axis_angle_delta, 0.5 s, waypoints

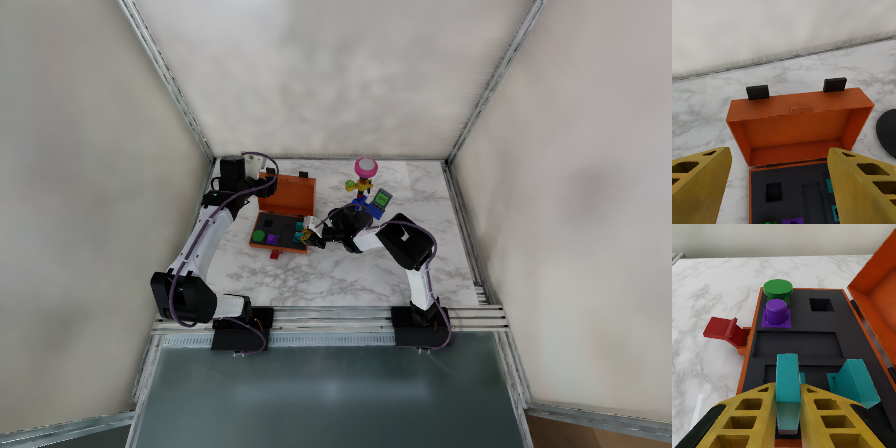R 293 115 68, 14 92 -38, 99 -13 3, 14. L 403 236 274, 79 -21 -58, -26 -97 0, 64. Camera -172 13 969, 50 -2 -87, -1 -100 2

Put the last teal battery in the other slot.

right position: 0.4 0.8 0.0; rotation: 0.97 0.12 -0.21 7.4; gripper: 0.0
left position: 0.0 0.0 0.0; rotation: -0.53 -0.71 -0.47 0.5; gripper: 6.4
